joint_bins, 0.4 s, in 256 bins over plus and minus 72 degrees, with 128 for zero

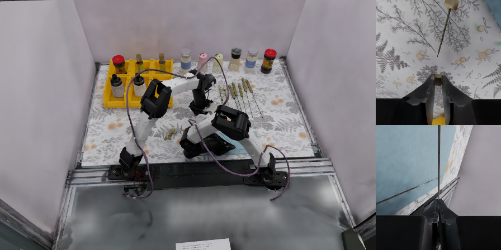R joints 75 125 71 -88 44 61, 139 -155 46, 53 -73 -43, 27 -34 90, 1. L joints -43 128 108 -67 12 83, 326 9 48, -10 -18 -98, -82 57 -2, 10. Camera -593 17 1155, 61 3 -79, 4 -100 0

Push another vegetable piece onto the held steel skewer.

128 128 128 128 128 128 0 125 130 132 126 128 129 19
